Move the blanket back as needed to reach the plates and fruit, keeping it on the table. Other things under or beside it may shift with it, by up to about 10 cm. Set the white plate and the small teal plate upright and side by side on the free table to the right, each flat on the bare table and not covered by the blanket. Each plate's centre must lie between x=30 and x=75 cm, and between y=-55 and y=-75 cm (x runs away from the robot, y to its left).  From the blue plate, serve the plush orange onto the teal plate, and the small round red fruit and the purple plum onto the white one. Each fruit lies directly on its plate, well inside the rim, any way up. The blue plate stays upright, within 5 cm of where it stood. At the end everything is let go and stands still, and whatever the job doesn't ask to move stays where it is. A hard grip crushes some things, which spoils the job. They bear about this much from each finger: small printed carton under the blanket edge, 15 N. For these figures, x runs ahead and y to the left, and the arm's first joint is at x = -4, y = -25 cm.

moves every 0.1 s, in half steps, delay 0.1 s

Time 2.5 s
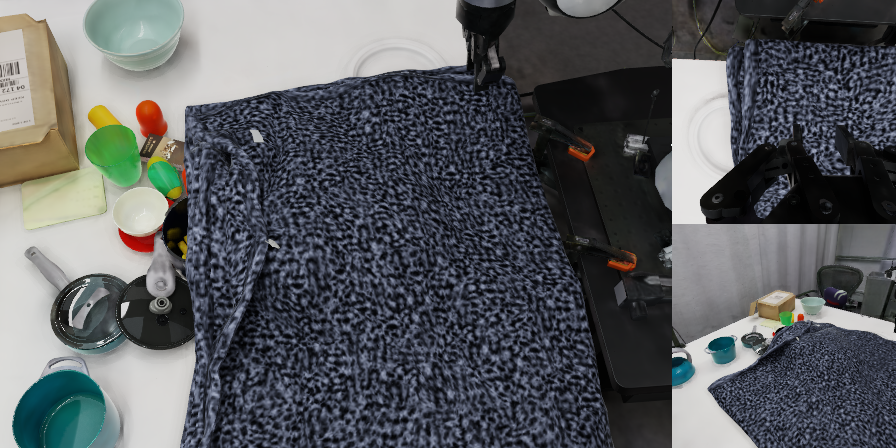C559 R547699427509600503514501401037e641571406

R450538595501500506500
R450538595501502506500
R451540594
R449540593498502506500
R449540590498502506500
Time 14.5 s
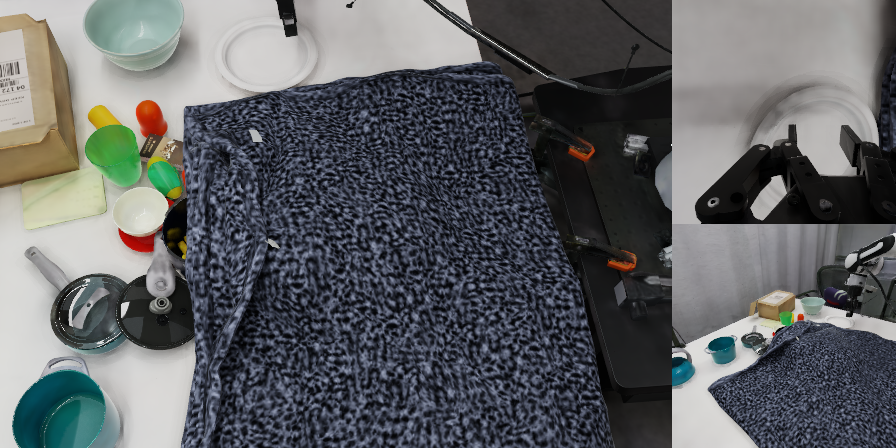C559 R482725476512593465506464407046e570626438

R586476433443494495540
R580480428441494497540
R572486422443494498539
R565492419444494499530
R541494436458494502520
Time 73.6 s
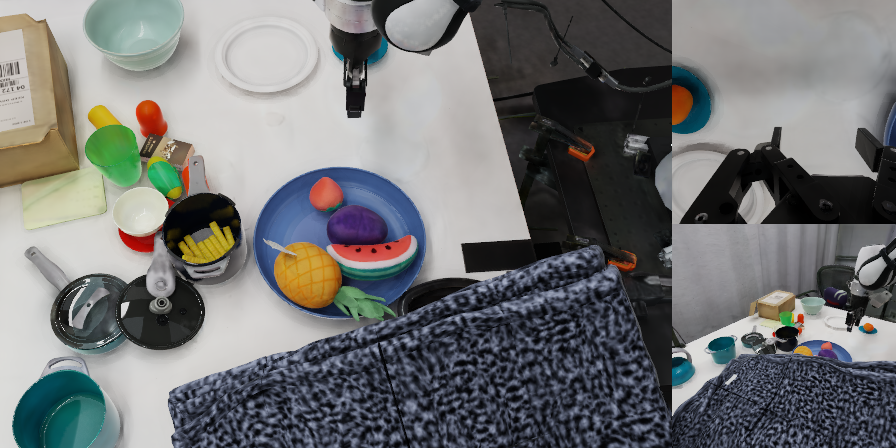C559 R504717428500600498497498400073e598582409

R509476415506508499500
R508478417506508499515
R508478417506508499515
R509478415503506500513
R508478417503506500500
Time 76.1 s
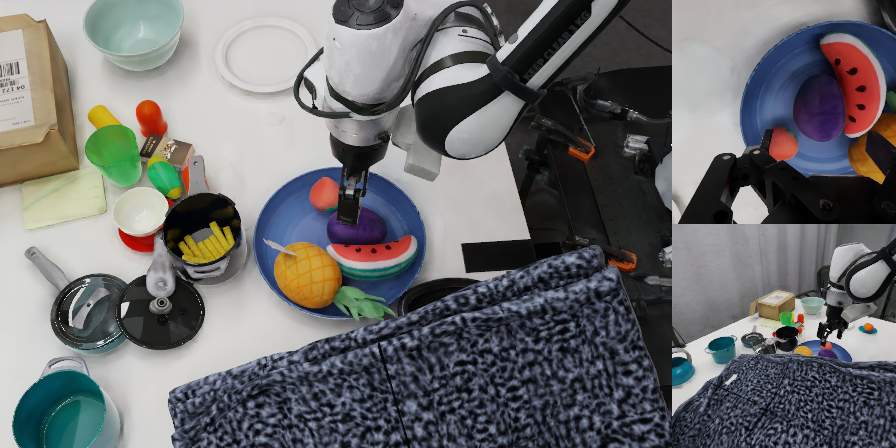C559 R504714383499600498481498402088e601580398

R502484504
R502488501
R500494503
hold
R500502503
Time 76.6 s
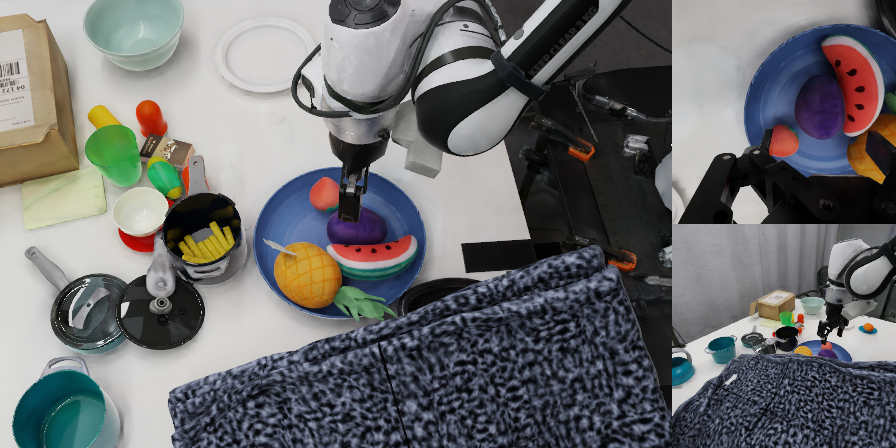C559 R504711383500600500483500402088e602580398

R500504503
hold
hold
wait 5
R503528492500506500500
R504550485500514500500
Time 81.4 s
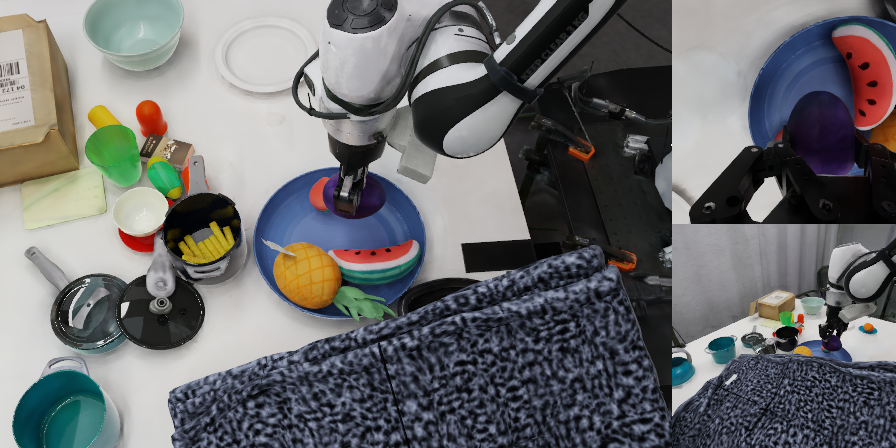C559 R504714385500600501474501403056e600581398

R502506497
R501504498
hold
hold
R496502499
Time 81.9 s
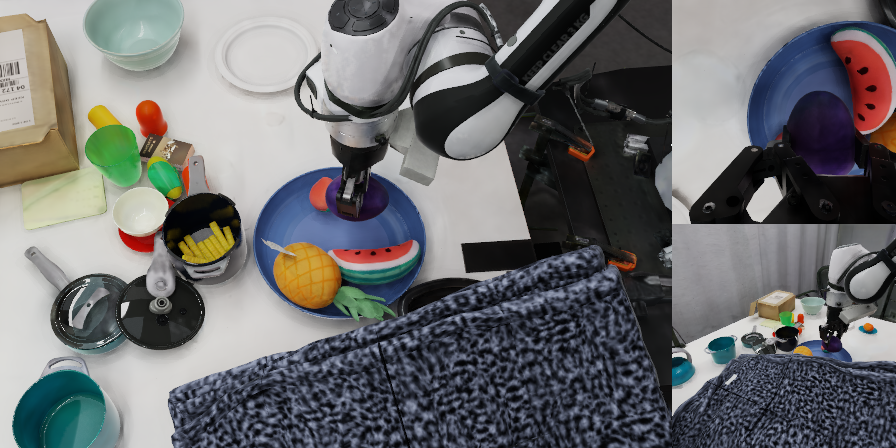C559 R505715385500600501474501403056e600581398

R496502499
R496502499
R496502499
R496502499
R496502499
R496502499
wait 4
R489502527
R479502552500498500490
R470500576
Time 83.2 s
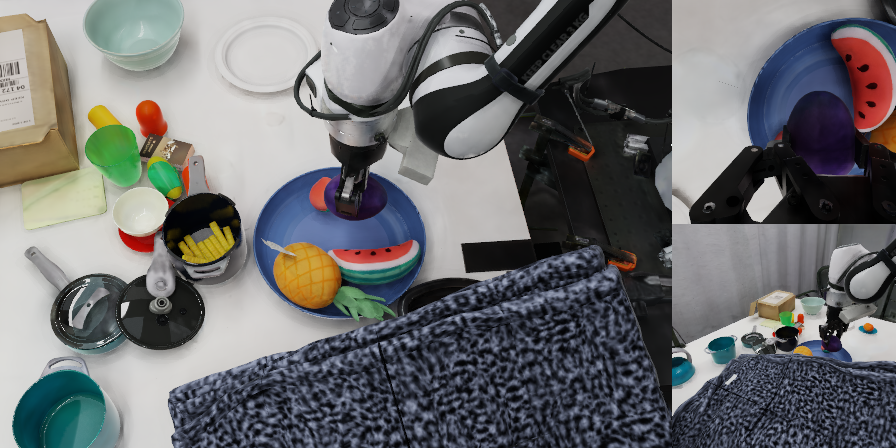C559 R504715386500600500474500404056e600581399

R462500590
R457500593
R455500592498494499490
R455502589500494497490
R456502588500494497490
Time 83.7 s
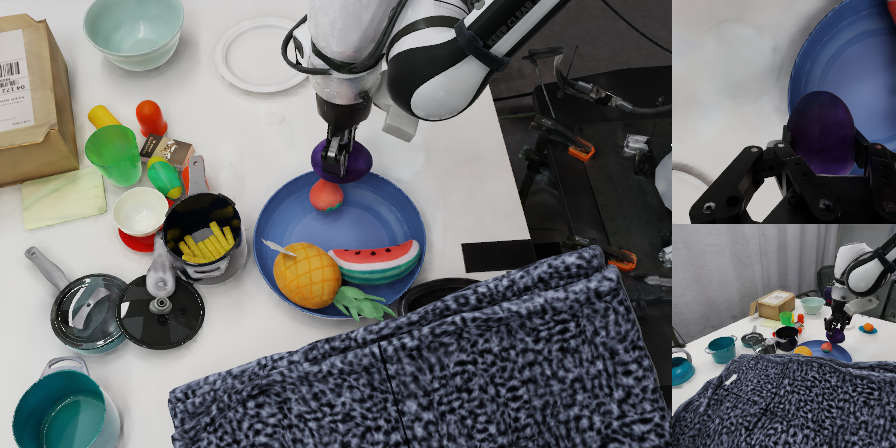C559 R498714403498600500475500403056e597582403

R457502589501494496490
R459502587501494496490
R460504589499494494490
R460504589499494494490
R459506590499496494490
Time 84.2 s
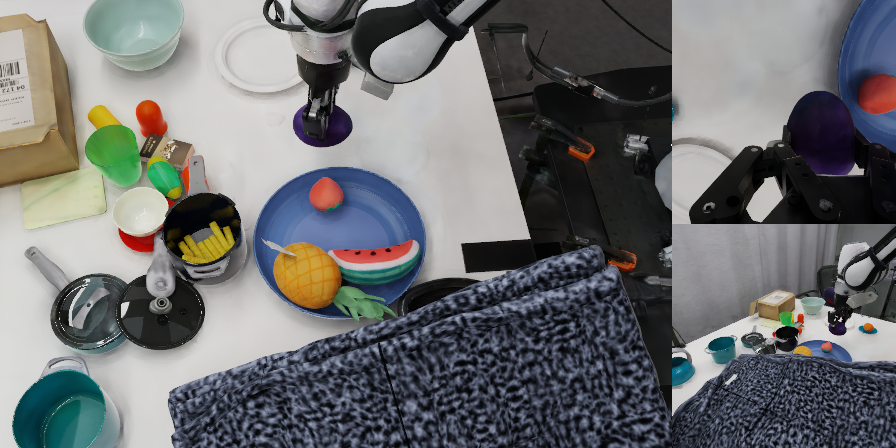C559 R492715420498600500476500403056e592586407

R459506590499496494490
R459506590499494494490
R459506590499494494490
R459506590499494494490
R459506590499494494490
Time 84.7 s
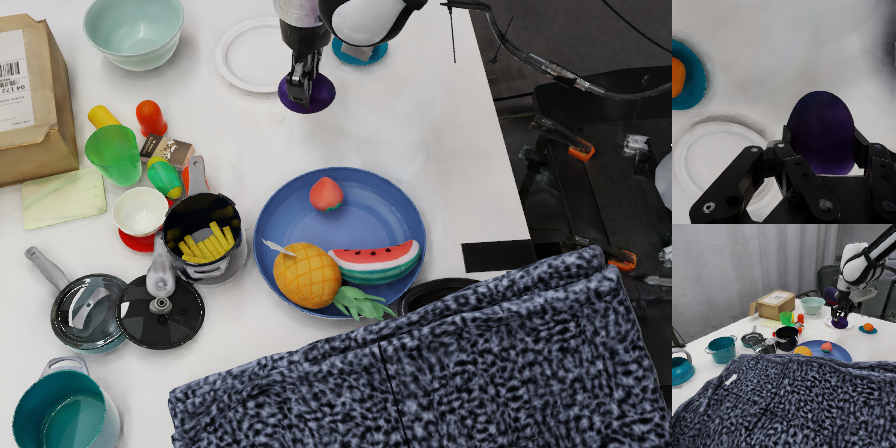C559 R485716437498600500478499403056e587591413

R457508589499494494490
R456508590499494494490
R456508590499494494490
R458508592499496494490
R458508592501496496490
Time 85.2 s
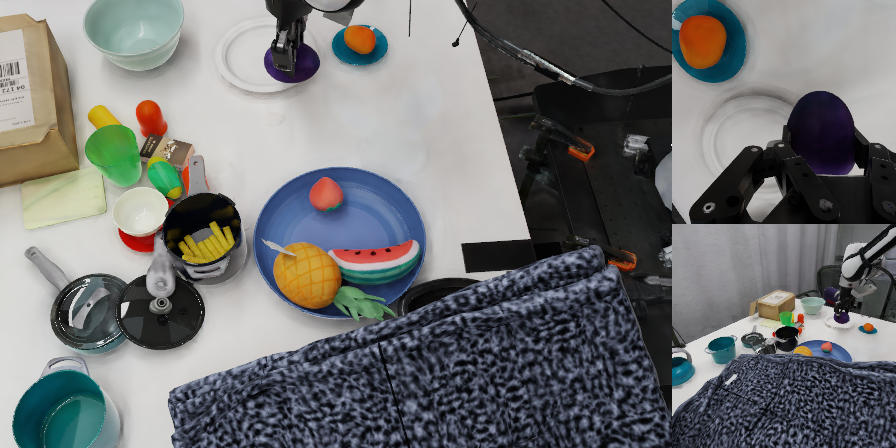C559 R479717453498600500479499402056e581597419

R458506592501494496490
R457508586501494496490
R460510583499494494490
R463518573499494494490
R466526565499496494490
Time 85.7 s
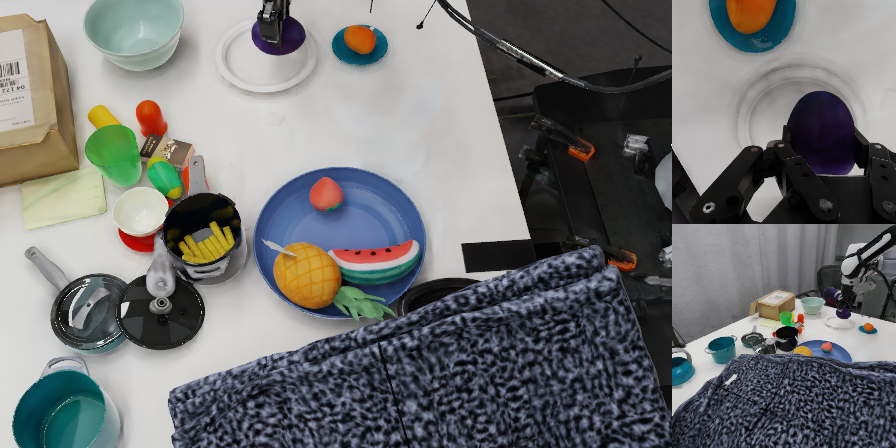C559 R473719469498600500481500402056e576606425

R472536552499496494490
R476540540501496496490
R480536528501496496490
R485530519501496496490
R488524516501496496490
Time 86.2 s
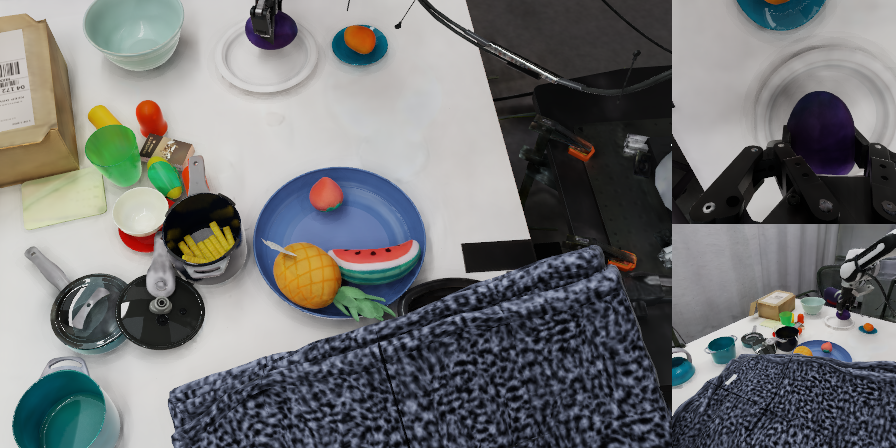C559 R470726476498600500481499402056e572614429

R490518513
R493516512
R496514512
R497510510
R495510509
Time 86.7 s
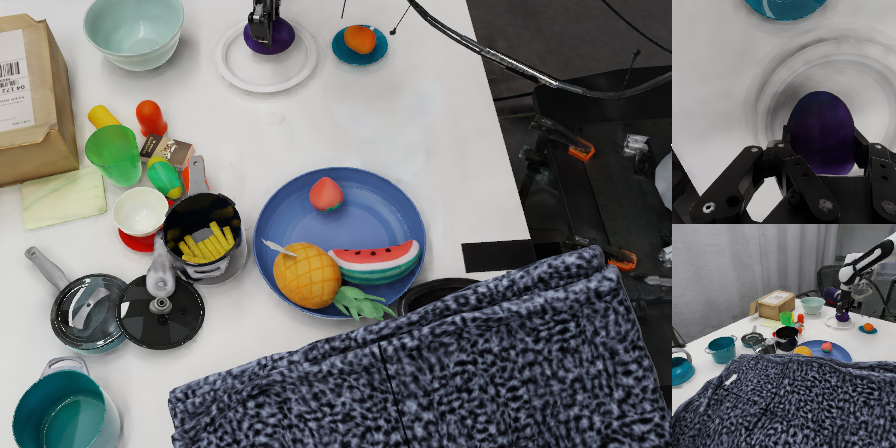C559 R469730477499600500481499402056e571618430

R497510508
R498506506501496496528
R498502506501496496528
R498500506500496497528
R498498506500498497521
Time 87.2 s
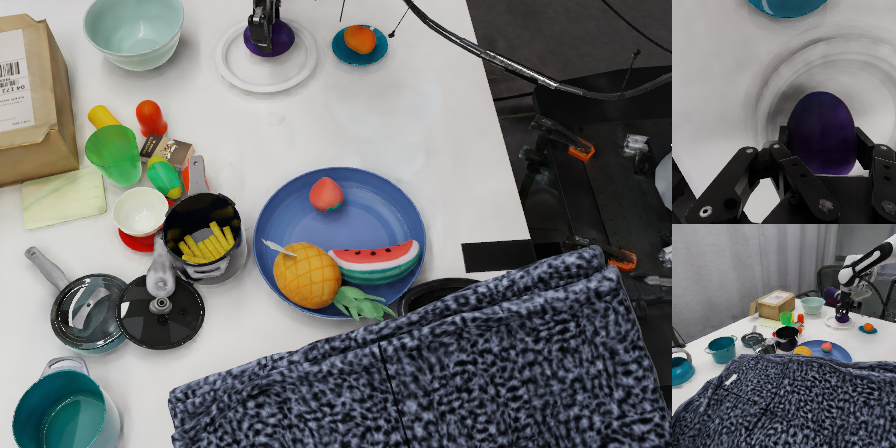C559 R469731477499600500481499402072e570619431

R499498504501498496511
R499498504
hold
hold
hold
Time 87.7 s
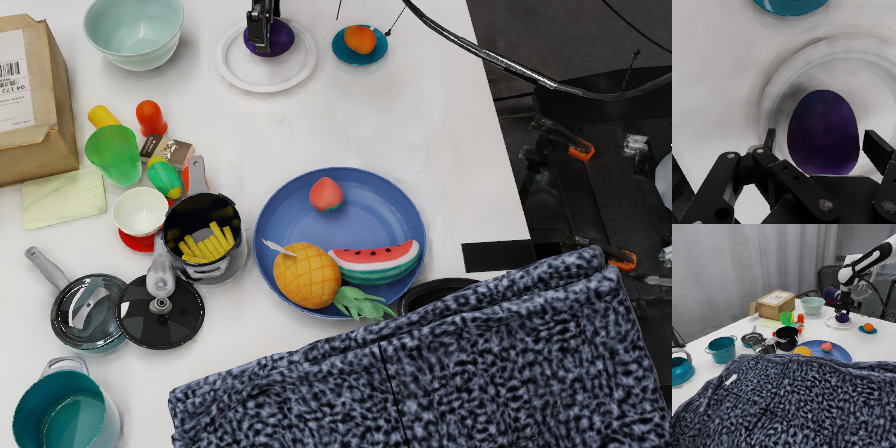C559 R469731478500600499482499402083e570620431

hold
hold
hold
hold
hold
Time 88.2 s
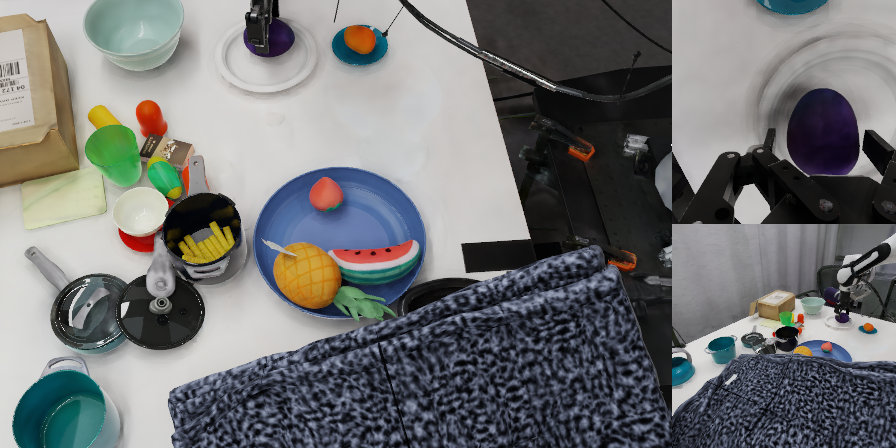C559 R468731478501600500482500402083e569619430

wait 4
R502466494
R504432488499504502500
R513424464499512502500
R523424439500520500500
R536444416501526498500
R549464403501530498500
R554478400501534498500
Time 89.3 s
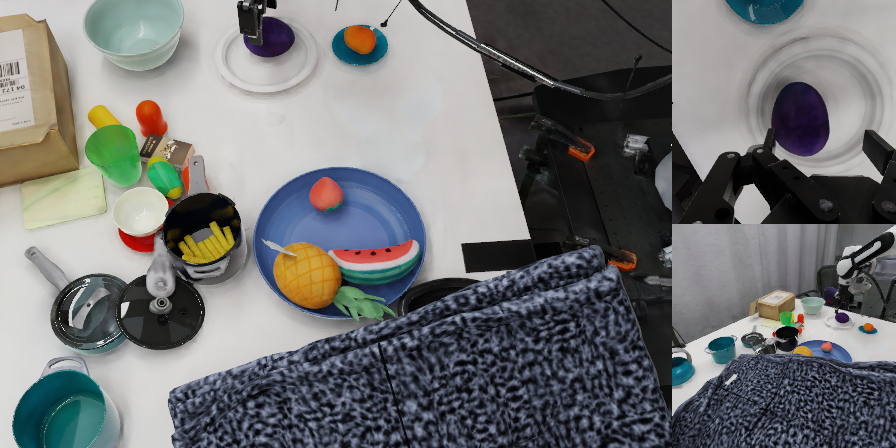C559 R468720469500600500473500404083e572612426

R556482404502534501500
R555482408502536501500
R554480410502534501500
R552478409503534502500
R551478407502534504500
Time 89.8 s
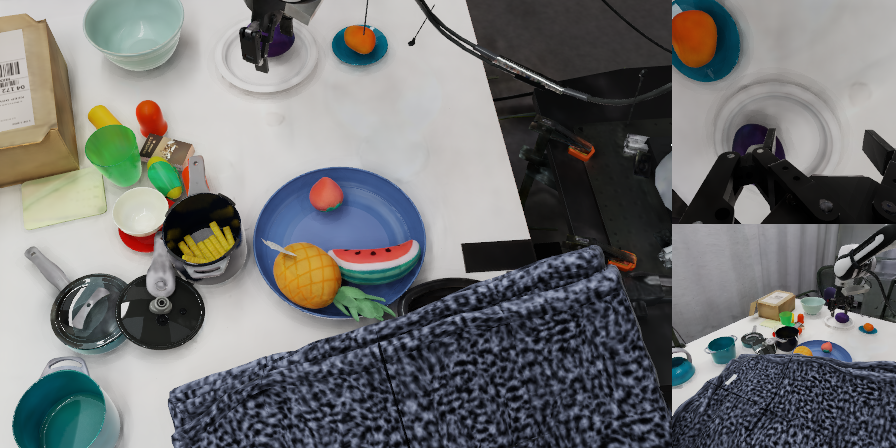C559 R474719452502600499455500411083e576603417

R551480407502534504500
R551480407502534504500
R549480409502534504500
R549480409502534504500
R549482409502532504486
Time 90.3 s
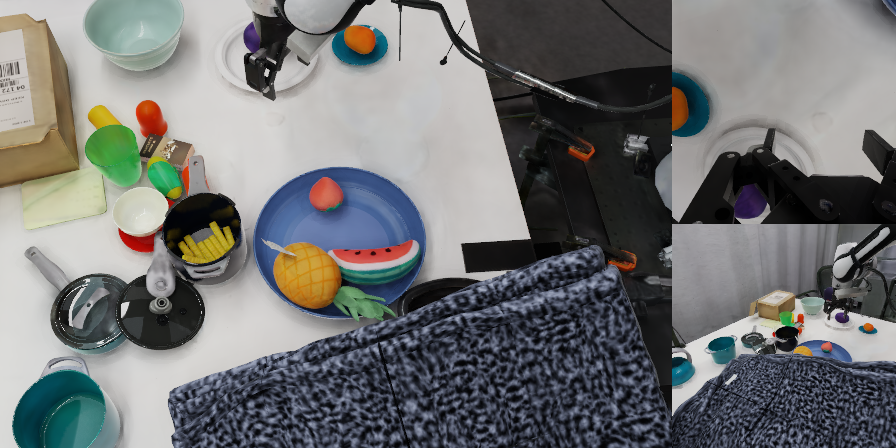C559 R480716435502600499438501422083e581596410

R549482409502532504486
R548482411502530504489
R547484409503530505500
R545484411503528505500
R546484414503526505500
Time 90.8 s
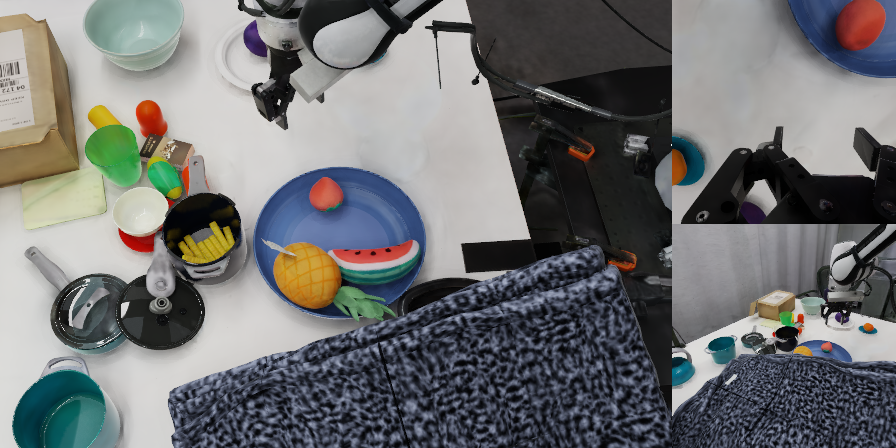C559 R485715418502600499425501434069e586590404

R539486439503520505500
R535488449503518505500
R532488456503516505500
R531490458503514505500
R527490466503512505500
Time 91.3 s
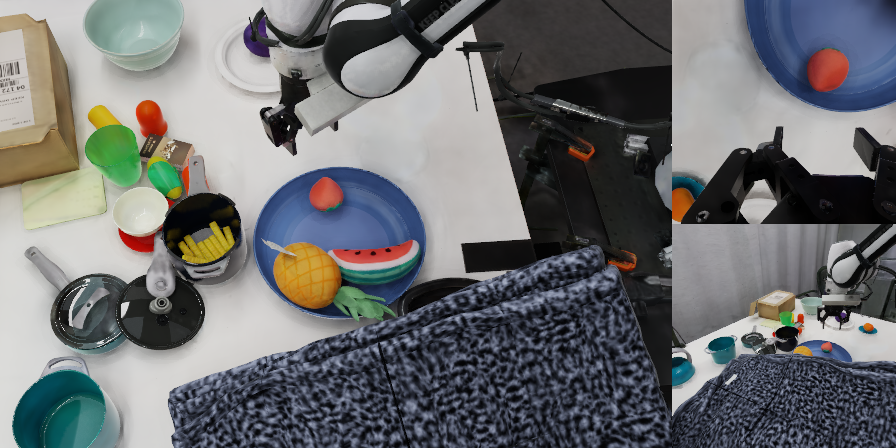C559 R490714407502600499418501443069e590587400

R525490469503510505500
R523490475505508504500
R520490478505508504500
R519492479505506504500
R521492481505506504500
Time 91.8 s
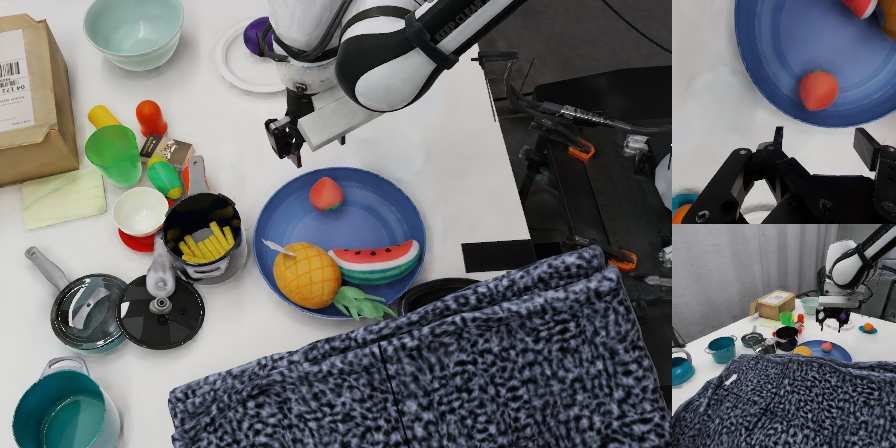C559 R492713401502600499415501447069e592586398

R519492482505506504500
R519492482505506504500
R517492488503504505500
R516492492503502505500
R514492498503502505500
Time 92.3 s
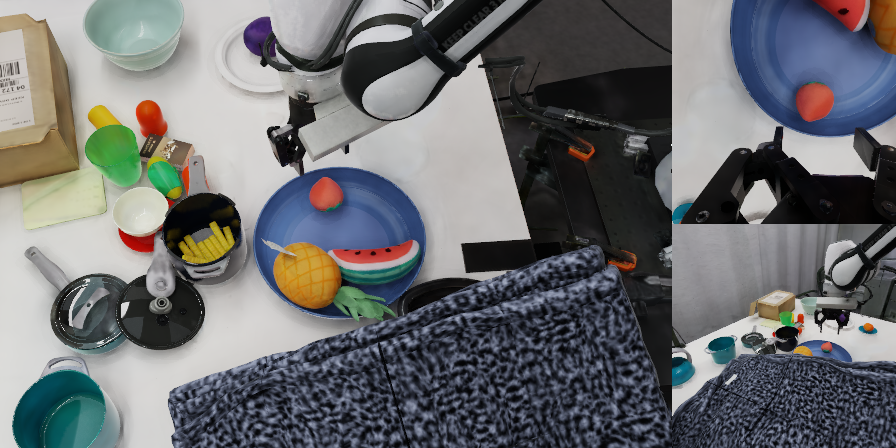C559 R493713398502600499414501450069e593585398

R513492500503502505500
R511492499503500505500
R511492499
R508494499
R506496499
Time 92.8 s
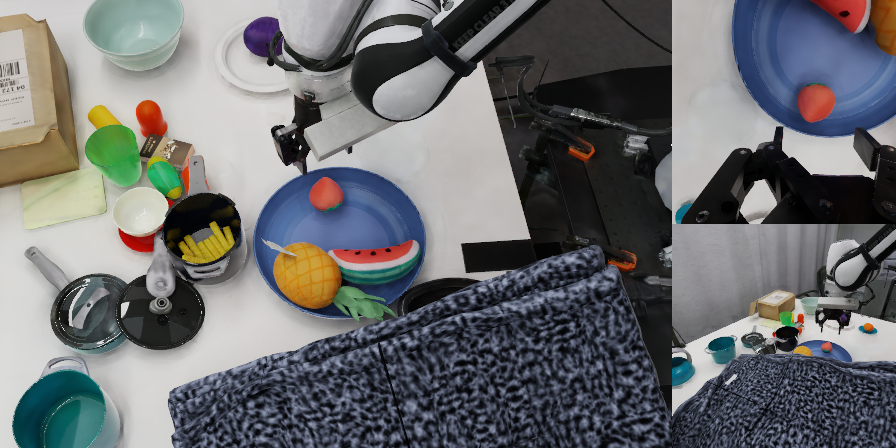C559 R494712398500600500413500450069e594584398

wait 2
R497504500
R496504499
R496504499
R496502499
R496502499
R496502499
R494502501
R496502502
R496502502
R493526492
R492552484
R492572478
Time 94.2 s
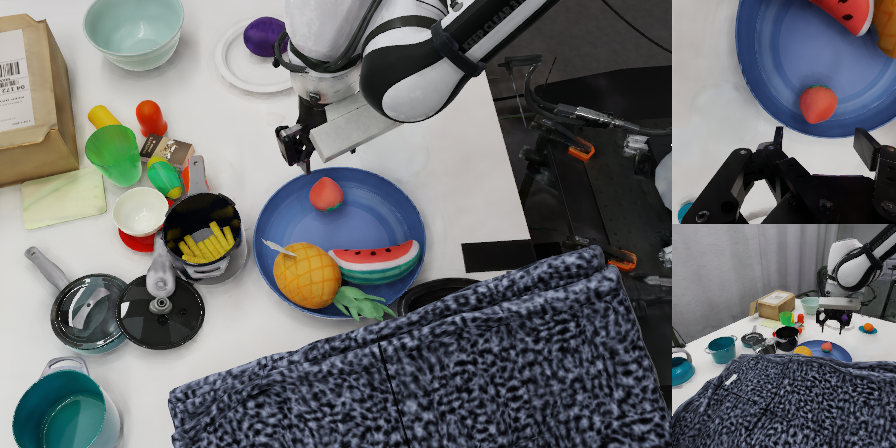C559 R495713397500600500414500450069e594585397

R493584479
R494582485
R495576491
R494566495
R492558497
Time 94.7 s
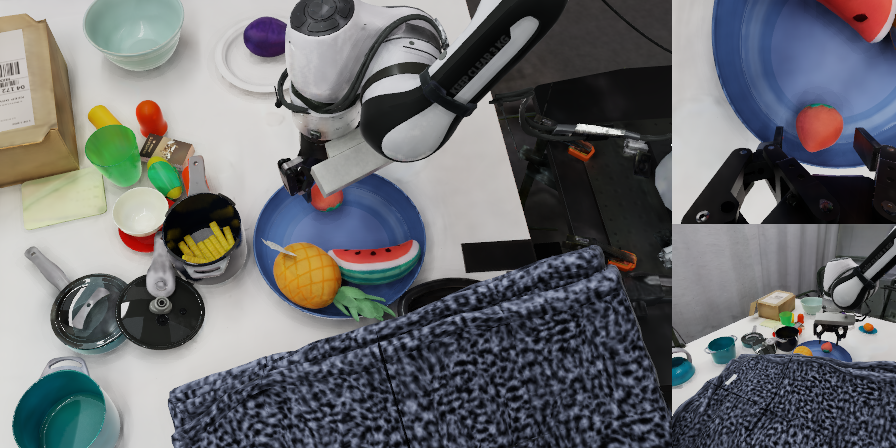C559 R495728395500600501414501449069e587589396

R492542497
R491530495
R491516495497504500460
R491506495497504500460
R492502494497504500460
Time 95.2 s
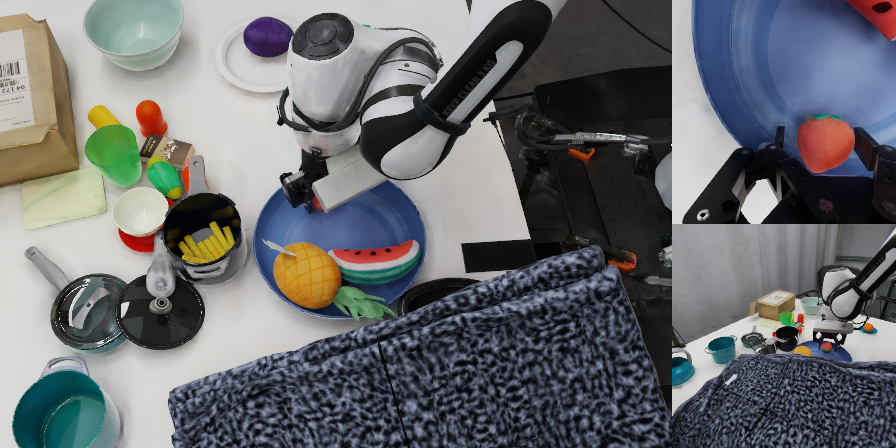C559 R495734395500600502414501449057e584592395

R494500495497504500460
R494502495496502499460
R497502495496502499460
R497502495496502499460
R498502496498500499460
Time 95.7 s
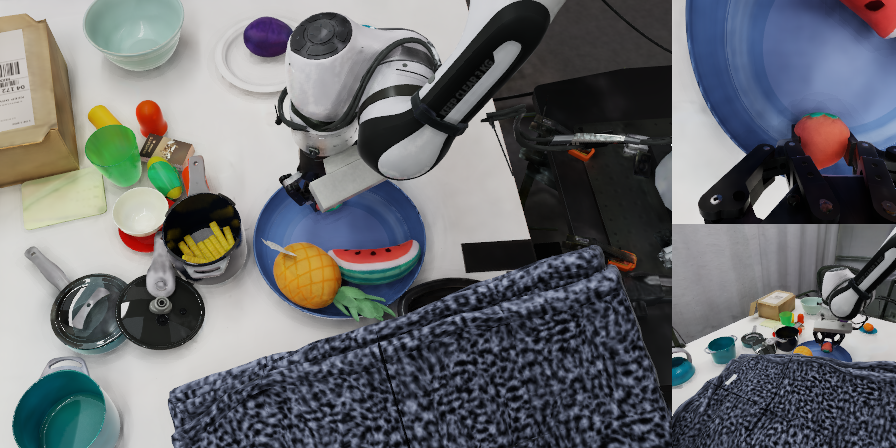C559 R494734395500600501413500451040e584593395

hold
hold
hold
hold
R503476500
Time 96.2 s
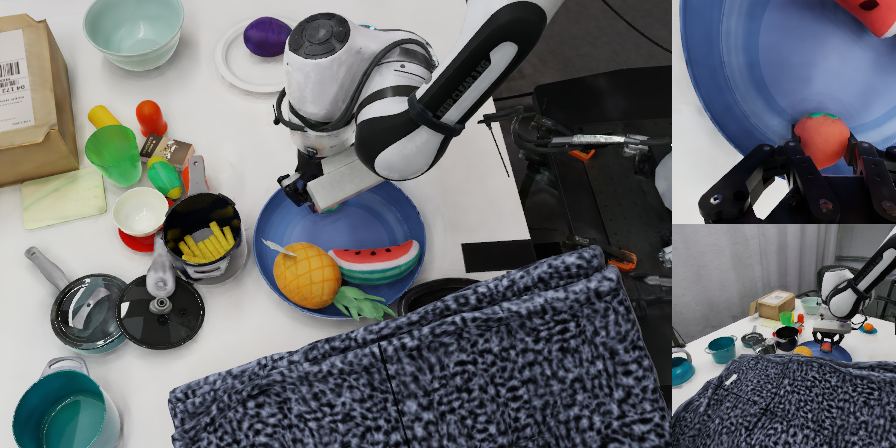C559 R493734395500600501413500450040e584593395

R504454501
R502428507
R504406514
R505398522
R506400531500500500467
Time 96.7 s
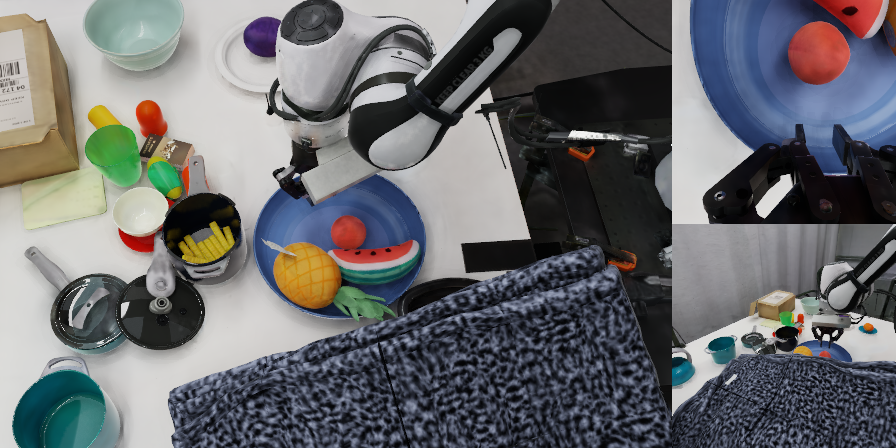C559 R492725395500600500413500450023e586591395

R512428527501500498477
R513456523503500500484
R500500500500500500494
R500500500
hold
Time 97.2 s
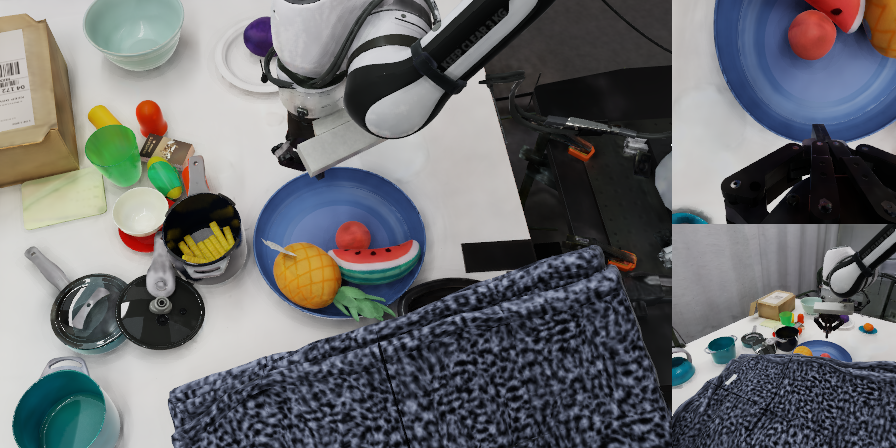C559 R491718396500600499413500450000e590587397

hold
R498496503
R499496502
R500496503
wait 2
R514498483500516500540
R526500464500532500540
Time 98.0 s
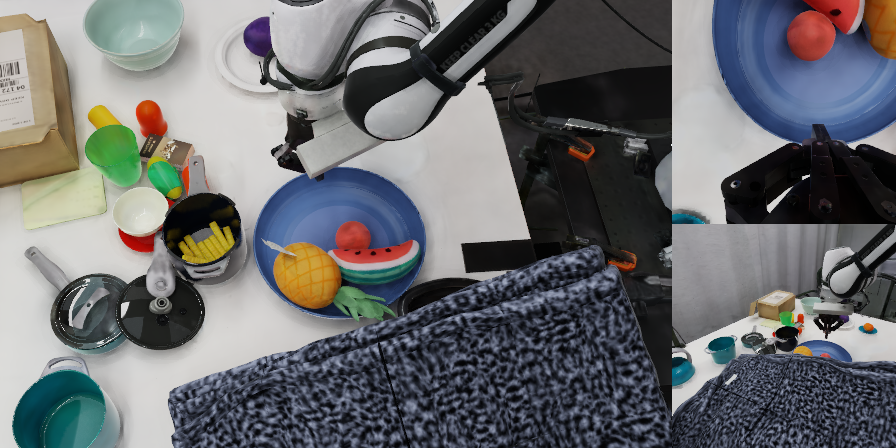C559 R491718396500600499413500451002e590587396

R539500444502548501540
R551500433502556501540
R558500431502560501540
R559500435503560502540
R555516444502556504536
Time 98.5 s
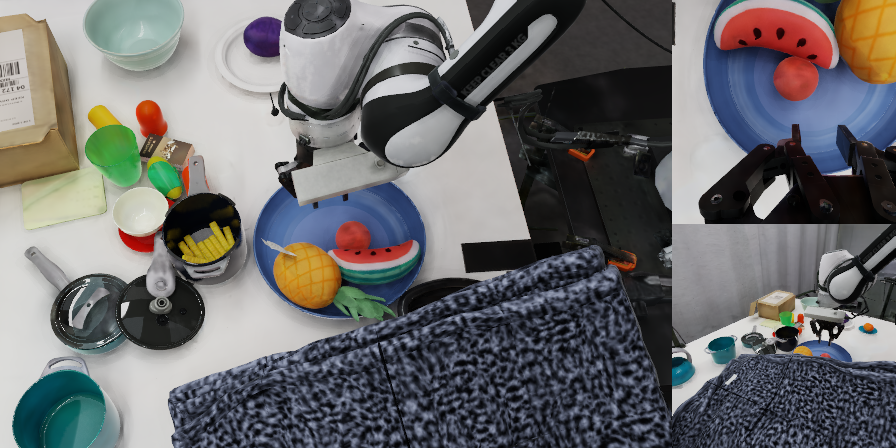C559 R497719384502600500402502479049e592586393

R549530455502550504526
R539532470502538504517
R528536487502528504507
R517538495501518506500
R510540500501514506500
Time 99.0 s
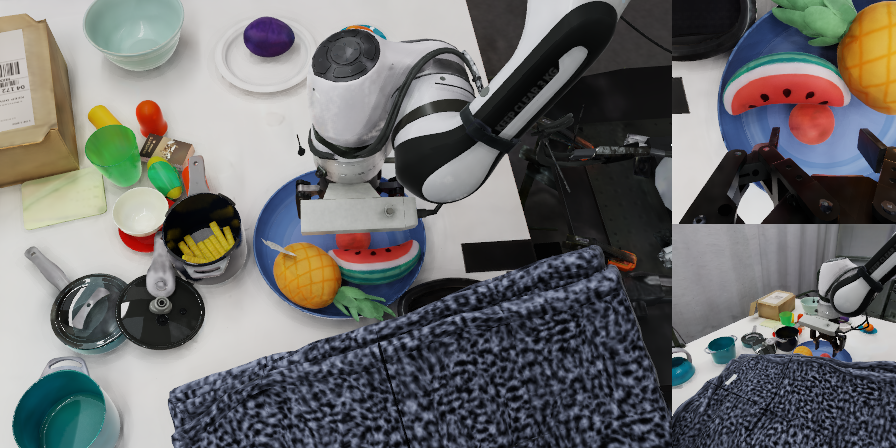C559 R503724376502600500400502499076e593586389

R506536502502510504500
R504532501502508504500
R501528498502508504500
R501526498502506504500
R501526498502506504500
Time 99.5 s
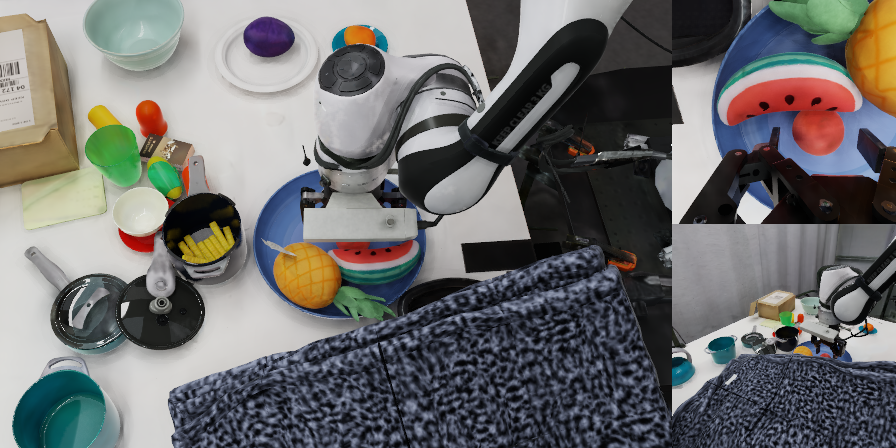C559 R504730377502600500400502502075e591588388

R501522498502506504500
R501520498500506503500
R498520499500506503500
R498516499499504504500
R497512498501504506500
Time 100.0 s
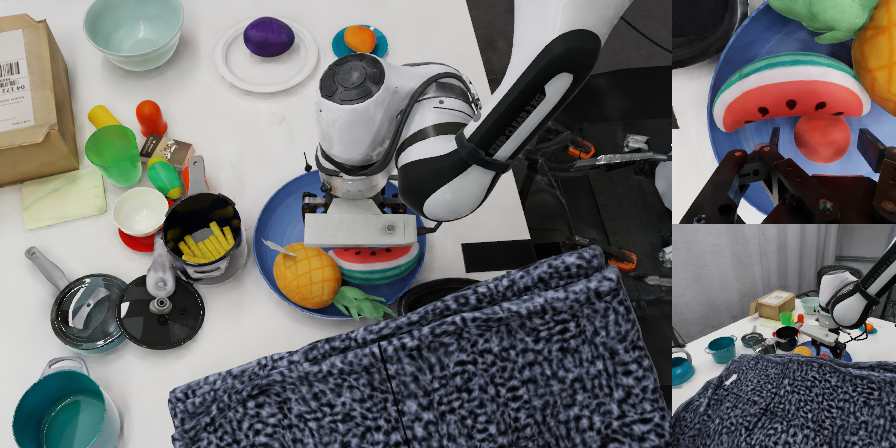C559 R504733377502600500400502503075e590589388

R497508498
R498506499
R500504497
R500504497
R501506498
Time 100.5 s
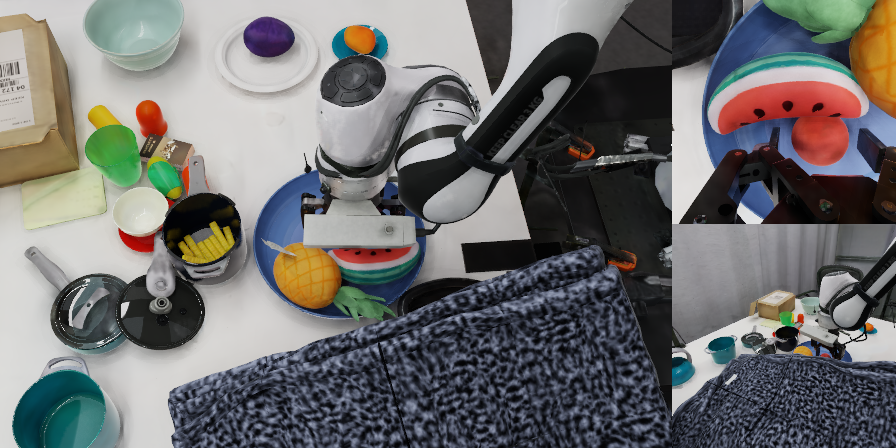C559 R504733377500600500400500503075e589589387

R503504500
R503502502
hold
hold
hold
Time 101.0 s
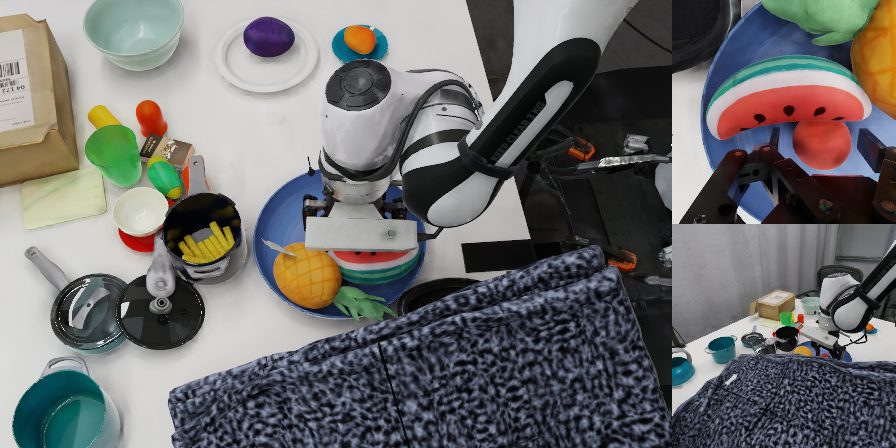C559 R504734377500600501400500504075e589589387

hold
hold
hold
R501498498500500500460
R501498498500500500460
R501498498500500500460
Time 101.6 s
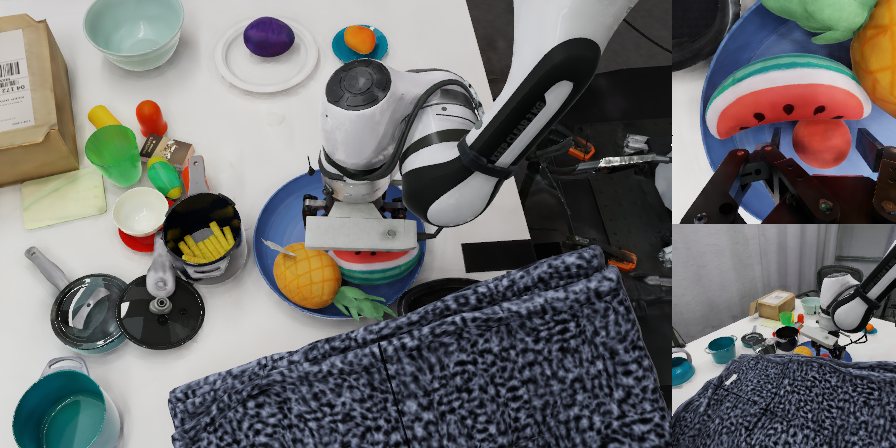C559 R504734377500600501400499504063e589589387

R500498500500500500460
R502498501500500500460
R502498501500500500460
R502498501500500500460
R500498500500500500460
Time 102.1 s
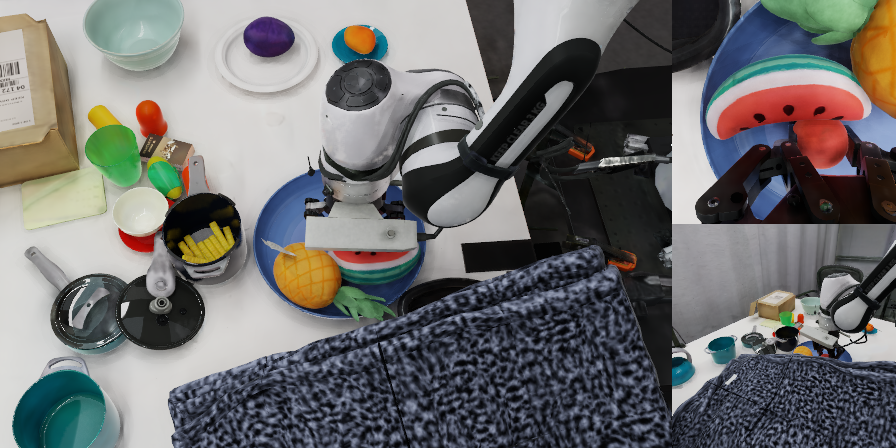C559 R504734377500600501400499504046e590589387

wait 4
R500476503
R501452506
R499428514
R503410522
R503408528
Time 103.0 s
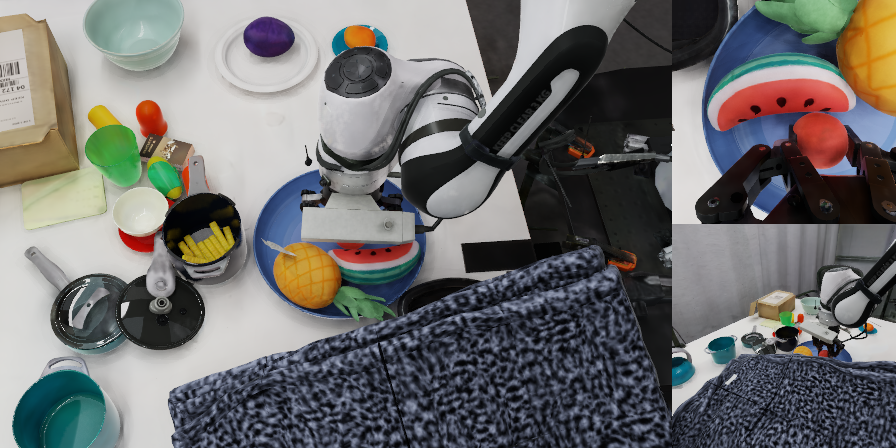C559 R502727377498600500400498506046e593587388

R504412534
R507442526504496495490
R508468519504494495490
R508490512504494495490
R508502512504494495490
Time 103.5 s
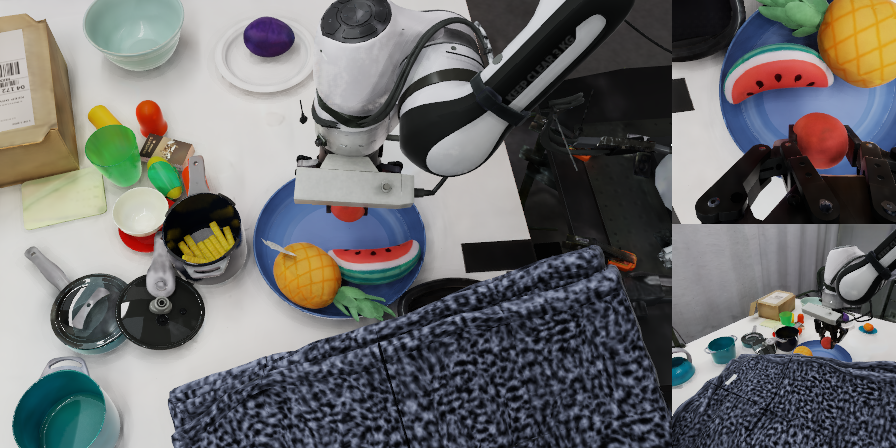C559 R502715380498600498400498507046e599582391

R508504512504494495490
R506504512504494495490
R503502510505494497490
R500500510504496498490
R498500506
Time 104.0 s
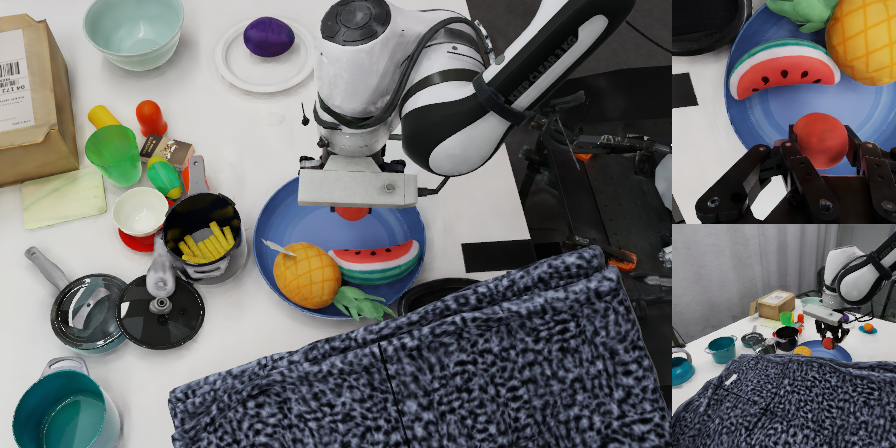C559 R503716381500600501400500505046e599582392

R495498503
R494498501
R496498499
R495498496
R497500498
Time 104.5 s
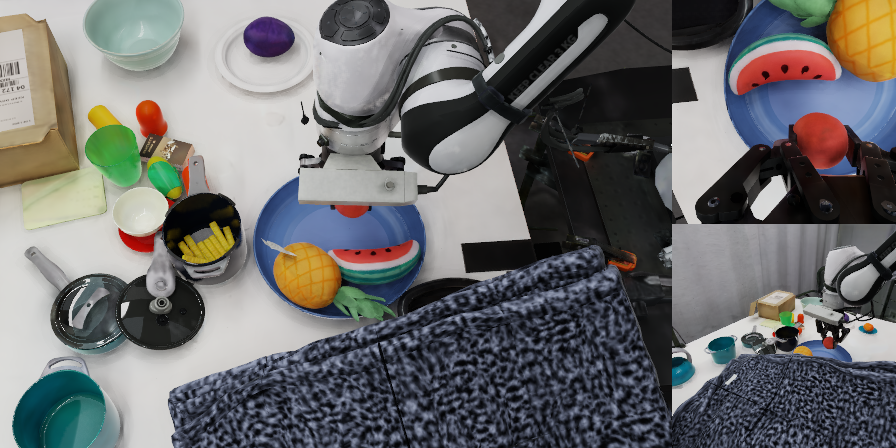C559 R503716382500600501400500505046e599582392

hold
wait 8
R487502526
R476500550
R466500575
R459500587498502499490
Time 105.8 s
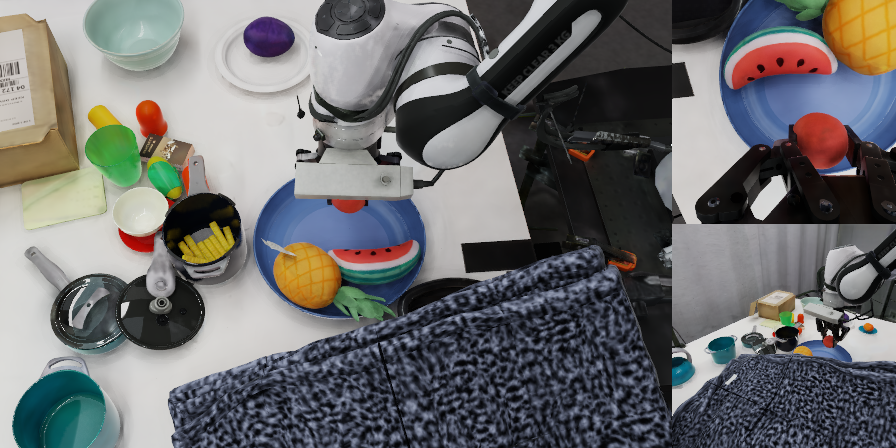C559 R501715387500600501400500505046e597583393

R456502590
R456502588
R455504582498504499490
R456506578
R455508576
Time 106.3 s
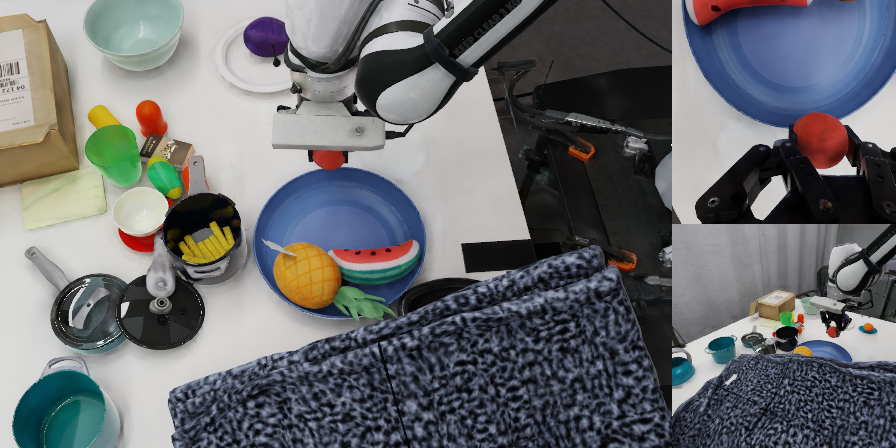C559 R494715405500600503400500506046e592586397

R455508576496504499490
R453510578494504501490
R452512579494504501490
R452514579
R452514579
